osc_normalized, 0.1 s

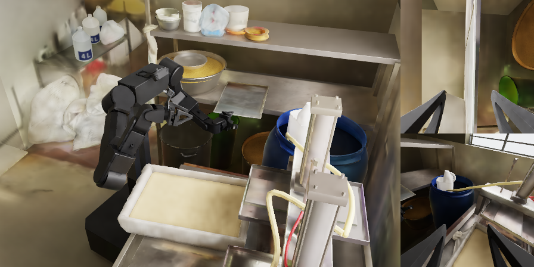R 479 -169 460, 65 73 -21, 76 -63 14, 59. L 345 522 40, 13 99 -5, 4 -5 -100, 63. Base. Camera 1209 -1235 1246, -44 70 -56, 85 53 0

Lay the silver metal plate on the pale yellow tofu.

[0.000, 0.000, 0.000, 0.000, 0.000, 0.000, -0.18, -0.072, 0.083, -0.017, 0.032, 0.049, 0.117, -0.28, 0.000, 0.000, 0.000]
